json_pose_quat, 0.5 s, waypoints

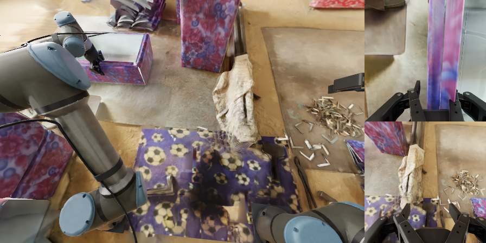R 376 -403 464, 45 -2 -89, 2 -100 3, 87. L 719 579 151, 8 1 -100, 100 3 8, 50. Camera 77 7 802, 45 8 -89, 9 -99 -4
{"right": {"position": [0.376, -0.403, 0.464], "rotation": [0.011, 0.972, 0.011, 0.233], "gripper": 0.087}, "left": {"position": [0.719, 0.579, 0.151], "rotation": [0.023, 0.695, 0.718, 0.030], "gripper": 0.050}}

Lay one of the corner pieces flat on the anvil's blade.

{"right": {"position": [0.387, -0.426, 0.430], "rotation": [0.010, 0.976, -0.015, 0.215], "gripper": 0.046}, "left": {"position": [0.715, 0.578, 0.195], "rotation": [0.023, 0.696, 0.717, 0.029]}}
